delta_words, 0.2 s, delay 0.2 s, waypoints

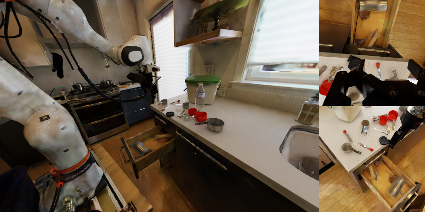R -84 212 649, 1 98 18, -66 -13 74, 88. Camera 379, -4 40 91, 100 9 0

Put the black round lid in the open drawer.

R right 28 down 22 away 4 tipnear 2 cw 7 tipleft 1 close 7
